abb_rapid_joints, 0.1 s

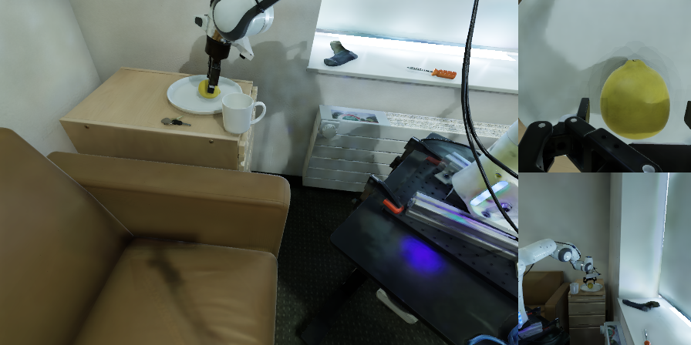R joints 0 67 17 -63 -12 141 -44, 801 170 86, 20 16 -97, -82 57 -7, 89. Camera 106 624 519, 47 -50 -72, -68 -73 6
MoveAbsJ [-0.5,66.8,16.8,-63.4,-12.1,141.3,-43.8], vmax, fine, tool0;
g_MoveTo 88.6;

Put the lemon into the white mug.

g_MoveTo 48.3;
